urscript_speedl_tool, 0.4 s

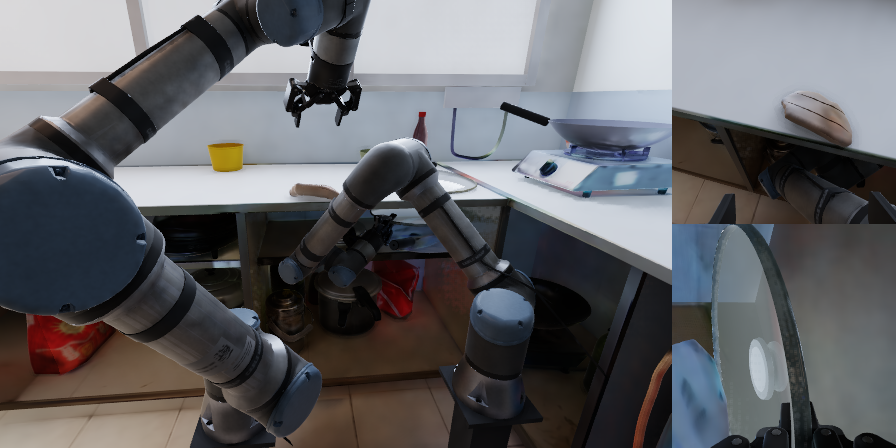R 201 397 1126, 62 -38 69, -26 -93 -28, 12. L -41 53 756, -22 76 61, 94 0 34, 88. Camera 935, 0 35 94, 100 0 0

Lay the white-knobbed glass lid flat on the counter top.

speedl(in_tool([0.000, -0.001, 0.000, 0.01, -0.01, 0.01]), a=5) # right
rq_move(255) # right
speedl(in_tool([0.000, 0.000, 0.000, 0.00, 0.00, 0.00]), a=5) # left
rq_move(0) # left
